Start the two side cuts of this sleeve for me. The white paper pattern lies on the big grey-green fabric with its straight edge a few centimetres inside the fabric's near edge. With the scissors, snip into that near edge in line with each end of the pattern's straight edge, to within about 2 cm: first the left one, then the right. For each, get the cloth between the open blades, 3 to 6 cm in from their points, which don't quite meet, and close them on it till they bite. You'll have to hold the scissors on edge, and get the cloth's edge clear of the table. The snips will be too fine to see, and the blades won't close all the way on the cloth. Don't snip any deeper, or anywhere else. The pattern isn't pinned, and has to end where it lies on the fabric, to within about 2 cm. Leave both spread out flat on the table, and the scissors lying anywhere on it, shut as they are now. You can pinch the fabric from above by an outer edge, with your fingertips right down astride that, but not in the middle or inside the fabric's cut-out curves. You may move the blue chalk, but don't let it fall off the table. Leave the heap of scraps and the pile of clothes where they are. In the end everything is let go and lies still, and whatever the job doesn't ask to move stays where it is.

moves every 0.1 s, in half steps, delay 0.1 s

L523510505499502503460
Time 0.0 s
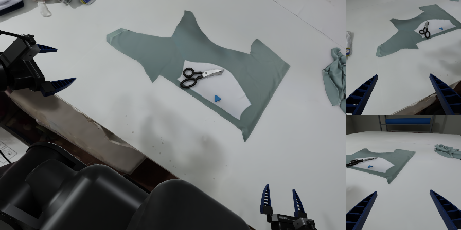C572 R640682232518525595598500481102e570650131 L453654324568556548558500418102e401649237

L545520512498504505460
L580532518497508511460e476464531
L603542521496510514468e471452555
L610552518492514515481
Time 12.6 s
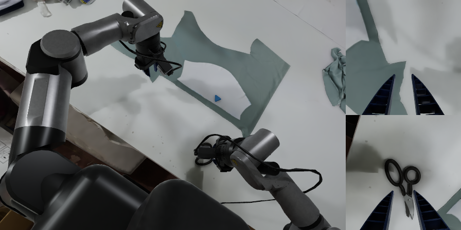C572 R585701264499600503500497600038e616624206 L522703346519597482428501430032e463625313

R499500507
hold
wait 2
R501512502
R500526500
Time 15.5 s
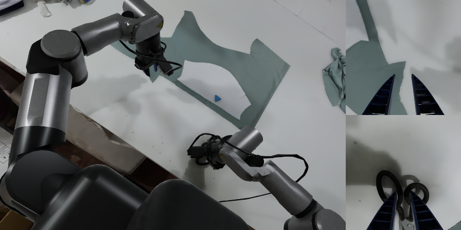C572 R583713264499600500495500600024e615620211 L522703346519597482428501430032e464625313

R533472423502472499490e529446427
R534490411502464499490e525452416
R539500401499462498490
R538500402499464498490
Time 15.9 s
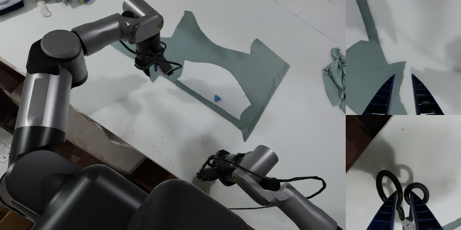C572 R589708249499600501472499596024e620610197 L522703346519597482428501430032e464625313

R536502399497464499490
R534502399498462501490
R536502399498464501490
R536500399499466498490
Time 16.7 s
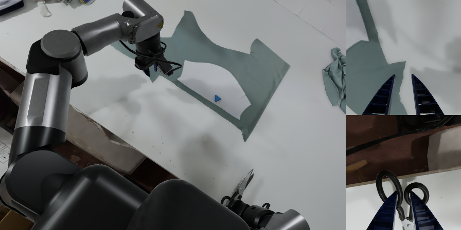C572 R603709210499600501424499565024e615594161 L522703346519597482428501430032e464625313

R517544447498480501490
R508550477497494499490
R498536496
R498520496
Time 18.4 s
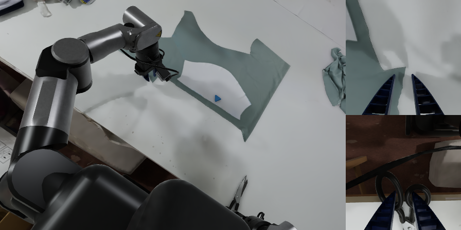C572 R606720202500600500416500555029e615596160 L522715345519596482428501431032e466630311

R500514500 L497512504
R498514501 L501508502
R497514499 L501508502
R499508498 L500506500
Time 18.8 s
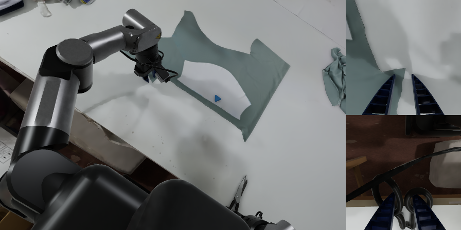C572 R606723202500600500416500555029e616598161 L521718346519597482428501431032e468630311

hold
hold
L496504502
L496504502
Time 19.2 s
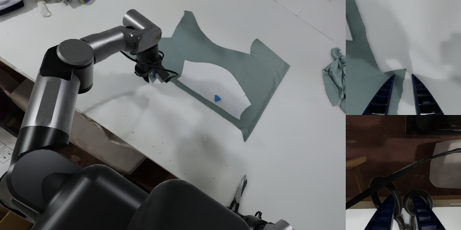C572 R606724202500600500416500555029e616598161 L522718346519597482428501431031e468631311

L498502501
hold
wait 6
R500500500500500500472 L497502499500500500468
R500500500500500500472 L497502499500500500468
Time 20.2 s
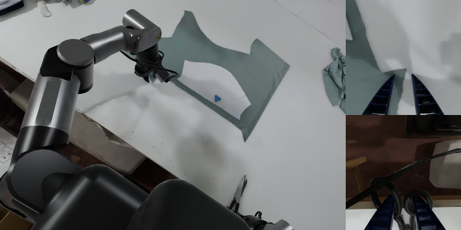C572 R606724202500600500416500555027e616598161 L522718346519596482428501430024e468631311

R500500500500500500477 L496502497498500501483
R500500500500500500477 L496502497498500501490
R500500500500500500477 L496502497498500501490
L496502497498500501490
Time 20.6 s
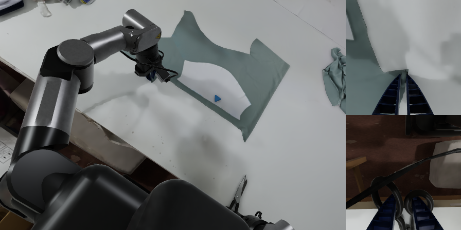C572 R606724202500600500416500555025e616598161 L522718346519596482428501430010e468631311

L497502499
hold
L496502497
L496502497
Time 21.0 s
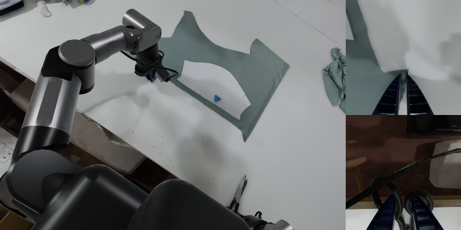C572 R606724202500600500416500555025e616598161 L522718346519596481428501430010e469631311

L497502499
hold
hold
hold
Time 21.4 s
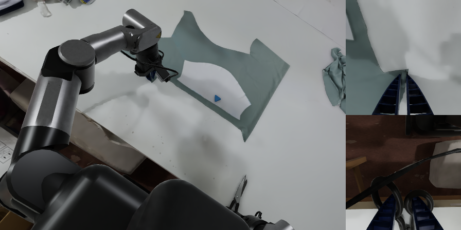C572 R606724202500600500416500555025e616598161 L522718346519596481428501430010e469631311

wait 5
R500482500
R500462500
R486430524506500506490
R469410544509502513490
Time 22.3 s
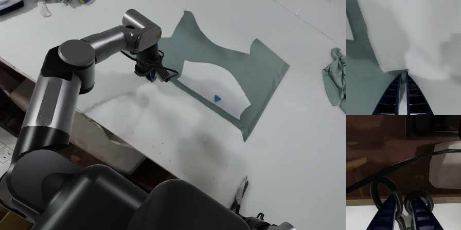C572 R606720201499600499416500555025e615596159 L522718346519596481428501430010e469631311

R452422571516504521490 L497500499
R436444587519504526490 L497498499
R428454594521504530490 L497494499
R425454593520504532490 L497488499
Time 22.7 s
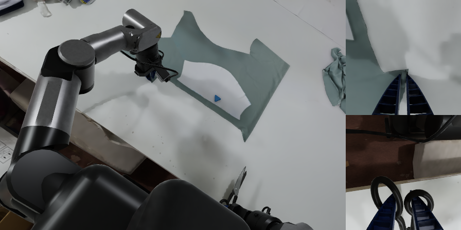C572 R592705214479597509421478557025e612590157 L522718346519596481428501430010e468631311

R427454592519506531490 L500480500
R427456592519506531490 L503474501
R424456591519504531490 L506470503e492472507
R426456590519504531490 L506466503e492470507
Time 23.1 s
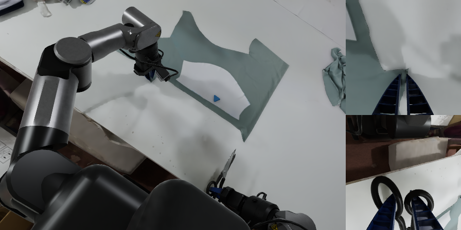C572 R576696233457588523433452556025e615593161 L521715345518596481428500430010e467629312

R423454589520504532490 L506462506
R424454587518506533490 L505462504
R422456586518506533490e516554534 L507460505
R422456586518506533490e516564537 L509458504
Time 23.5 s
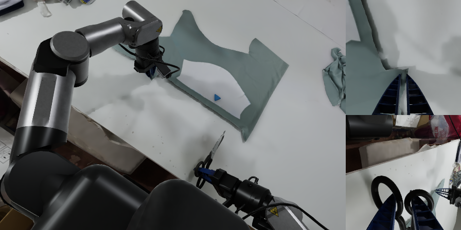C572 R560686251439571536449431551025e618599169 L521709346518597481428500430010e466624313

R420460587517506536490 L512456505
R420466587518506533490 L510456506
R416478589519506535490 L510458506
R414488588519504535490 L510460506
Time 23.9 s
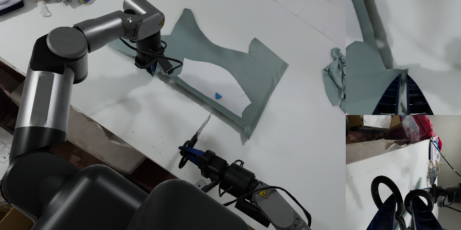C572 R544679269426549547470414542025e620615178 L521702347518597481428500430010e466621313

R415502590517506536490 L511460508e504468503
R415508590518508538490e439660542 L511462508e505468502
R416512589517508539490e411666537 L507466510
R416512589517508539490 L506472506
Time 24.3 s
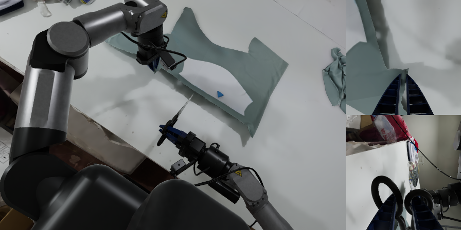C572 R528679285420525554492406532025e614640188 L523696348518596481428500430010e467617314

R424510587516508537490 L507476505
R429510579515506535490 L507478505
R454506557509506525490 L508482502
R470504537504504516490 L507486501
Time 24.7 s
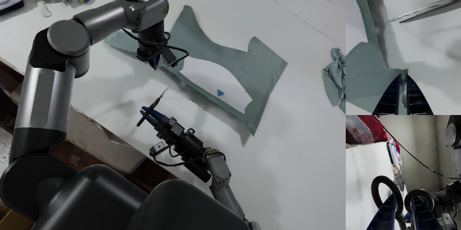C572 R512682302419498558516403519025e590666196 L523693349518597481428500430010e468615314

R489500517504502507490 L507490501e500482500
R497496506 L506492499e500484500
R501494502 L502492504
R498494501 L504494503
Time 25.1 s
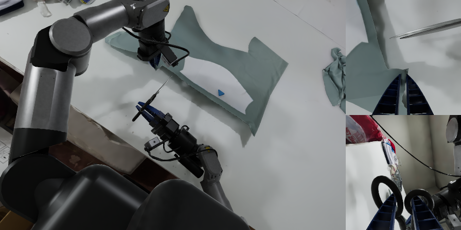C572 R509683306421492560523404517025e582670199 L523692349518596481428500430010e469613313

R498494501 L505494502
R500494500 L504496500
R500494500 L504496498
R500496500
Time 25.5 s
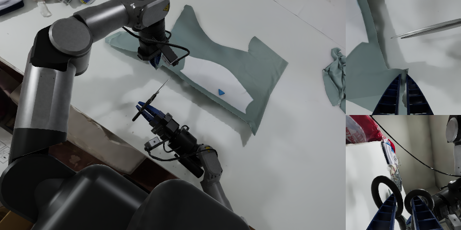C572 R509682307421491560523404517025e582670199 L524691349519596481428500430010e469613313

hold
hold
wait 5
R501500506500500500535
R503500510500500500535 L501498502
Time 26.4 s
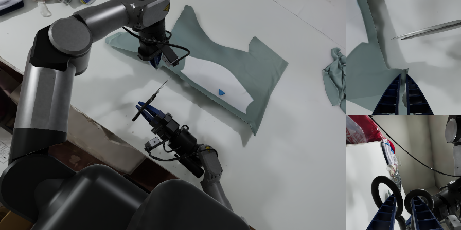C572 R509682307421491560524404517028e582670200 L524691349519596481428500430010e469613313

R509496520500500500527 L501494502
R511494528500500500508 L501492502
R512494530 L500492500
R510494527 L503494501
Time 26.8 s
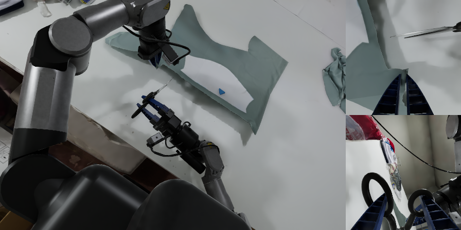C572 R511682311421491560524404517058e582670203 L524690349519596481428501430010e469612313

R509496520 L502496499
R505496513 L502496499e502484499
R501498506 Le502484499
L496498505
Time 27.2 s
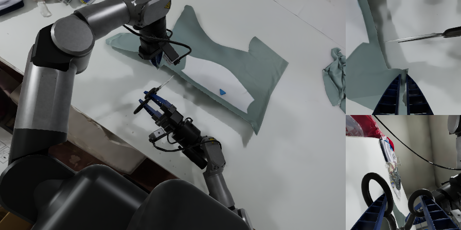C572 R512681314421491560524404517058e582669206 L524689349519596481428500430010e470611313

hold
hold
hold
hold
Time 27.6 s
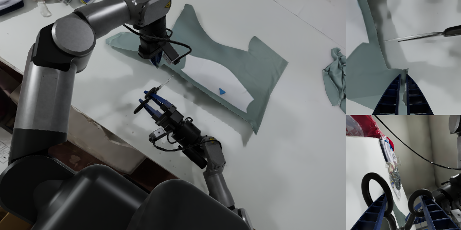C572 R512681314421491560524404517058e582669206 L524689349519596481428501430010e470610313

hold
hold
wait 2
R505498509
R510496518
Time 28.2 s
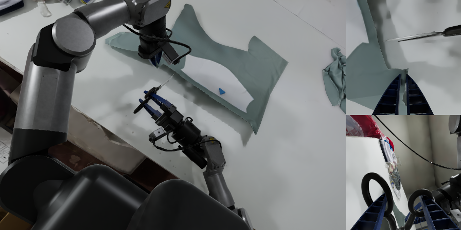C572 R512681314421491560524404517058e581668207 L524689349519596481428500430010e470610313

R520502528
R527510533
R533518536
R532518537
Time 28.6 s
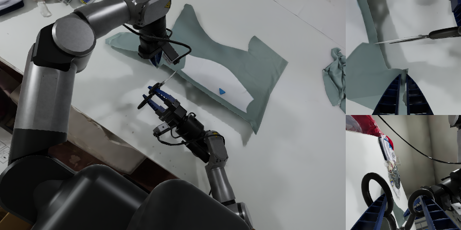C572 R516682320420491560524404517058e580667212 L524689349519596481428500430010e470610313

R527518533
R525516530
R518512520
R512506514
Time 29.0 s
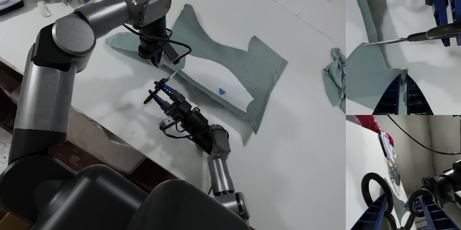C572 R521686326420491560524404517058e577664220 L524689349519596481428500430010e470610313

R506502506
R504502503
hold
hold
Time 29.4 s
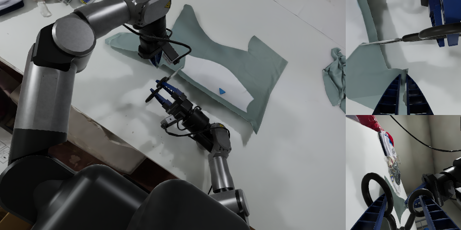C572 R523686327421491560524404517058e577663222 L524689349519596481428500430010e470610313

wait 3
R500500500500500500495
R500500500500500500495
R500500500500500500490
R500500500500500500490
R500500500500500500490
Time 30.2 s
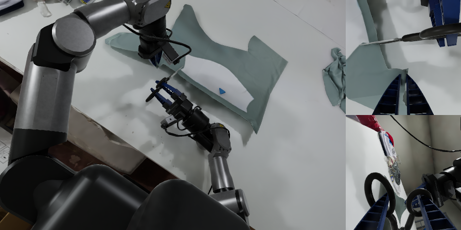C572 R523686327421491560524404517049e577663222 L524689349519596481428500430010e470610313

R500500500500500500490
R500500500500500500490
R500500500500500500490
R500502500500500500490
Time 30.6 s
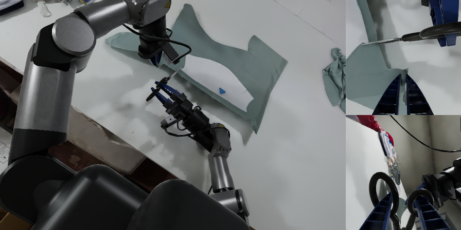C572 R523686327421491560524404517039e577663222 L524689350519596481428501430010e470610313

R500502500500500500490
R501500502500500500490
R501498502500500500490
R501498502500502500495
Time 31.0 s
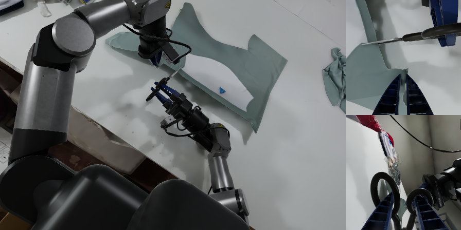C572 R522686327420491560524404517035e576663222 L524689350519596481428501430010e470610313

R501500502500502500490
R502502499500500500495
R502502499500500500490
R501500502500500500495
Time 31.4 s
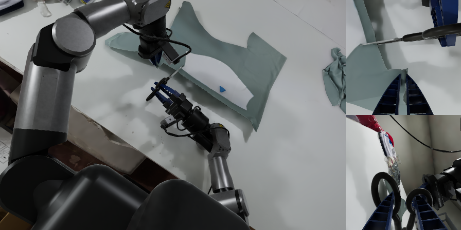C572 R522686327420491560524404517033e576663222 L524689350519596481428501430010e470610313

R501500502500500500490
R501500502500500500495
R500498500500500500495
R500498500500500500495
